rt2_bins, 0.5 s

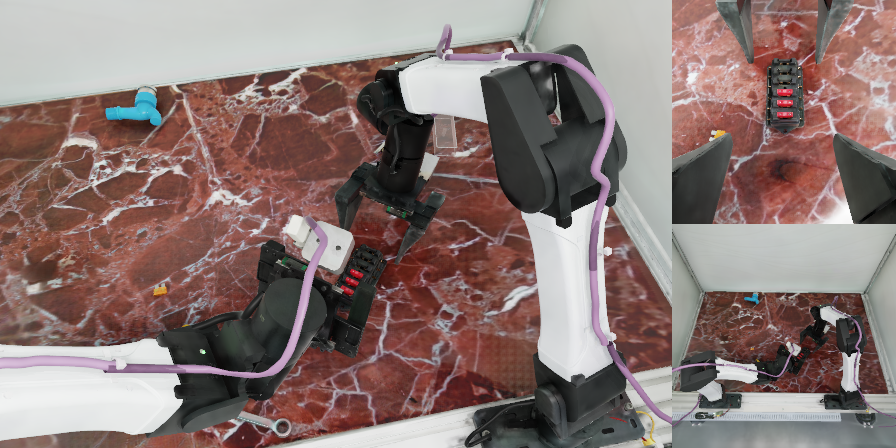R 296 -140 43, -26 22 -94, 63 78 0, 84. L 192 -55 114, 72 -58 -38, -63 -78 -1, 82. Camera -118 -3 724, 55 -11 -83, -19 -98 0

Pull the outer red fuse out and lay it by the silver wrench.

0 124 126 111 126 133 128 58 128 128 128 128 128 128 26
